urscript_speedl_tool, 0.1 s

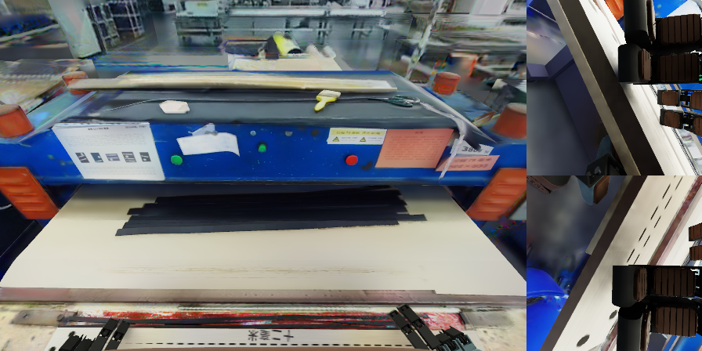R 353 677 187, 9 91 41, 0 41 -91, 118, tips -77 -51 121, -113 -184 108, -89 -198 103, -14 -81 62, 6 -92 53. L -345 680 199, -13 74 66, 1 -67 75, 62, tips -76 70 111, -85 144 115, -59 151 113, -12 83 63, 8 92 54. Base. Camera 678, 0 63 78, 100 0 0

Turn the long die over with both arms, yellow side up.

speedl(in_tool([-0.007, -0.008, 0.016, 0.65, 0.17, 0.06]), a=5) # right
rq_move(59) # right
set_thumb([0.000, -0.010, -0.004]) # right
set_index([0.011, 0.018, 0.010]) # right
set_middle([0.009, 0.015, 0.010]) # right
set_ring([0.000, 0.000, 0.000]) # right
set_little([0.000, 0.000, 0.000]) # right
speedl(in_tool([0.000, 0.000, 0.000, 0.00, 0.00, 0.00]), a=5) # left
rq_move(148) # left
set_thumb([0.000, 0.000, 0.000]) # left
set_index([0.000, 0.000, 0.000]) # left
set_middle([0.000, 0.000, 0.000]) # left
set_ring([0.000, 0.000, 0.000]) # left
set_little([0.000, 0.000, 0.000]) # left
set_base([0.000, 0.000, 0.00])
